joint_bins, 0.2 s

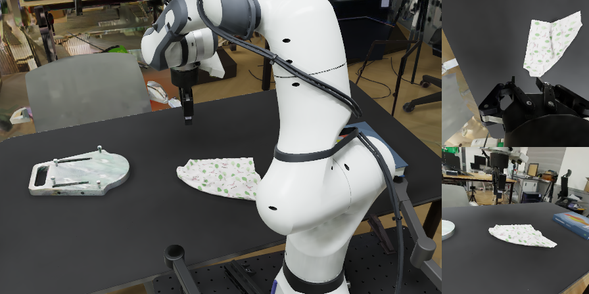R joints 17 23 -4 -114 3 136 -75, 594 132 155, 0 -1 -100, -100 8 0, 61. Camera -506 307 896, 77 -19 -61, -24 -97 0

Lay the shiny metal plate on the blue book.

128 131 137 134 124 126 120 164
